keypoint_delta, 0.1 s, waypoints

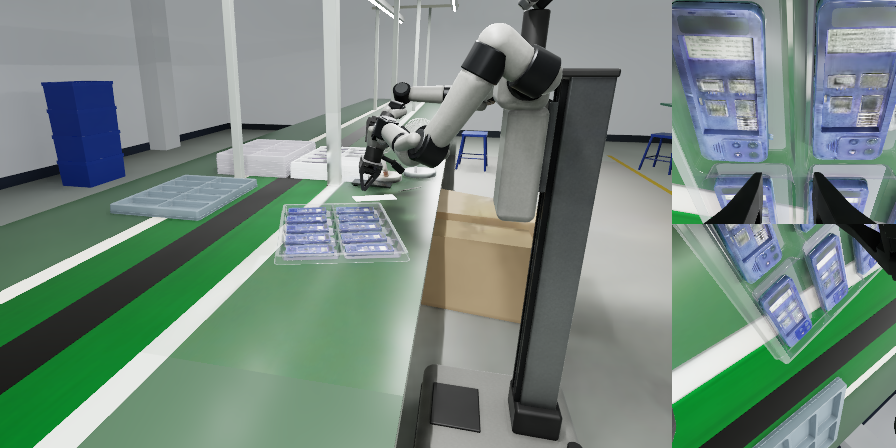R 122 265 1626, -49 73 -48, -25 -65 -72, 89. L 92 371 1476, -26 97 3, 3 3 -100, 20. Camera 477, 0 32 95, 100 0 0

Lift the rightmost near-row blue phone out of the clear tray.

R494500502505502500504502499 L504506524499500492497501501
